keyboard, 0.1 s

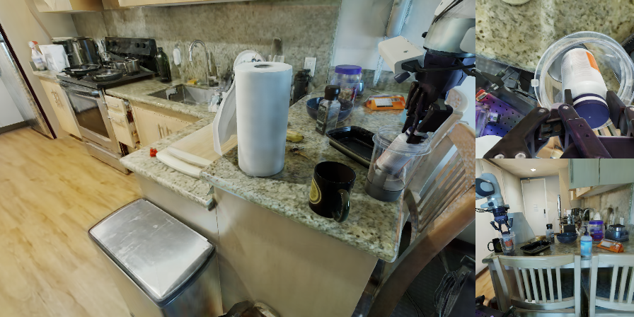R 364 220 442, 2 99 11, 29 -11 95, 39. Camera 383, -1 53 85, 100 2 0

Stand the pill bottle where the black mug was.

> a1 r22 x39
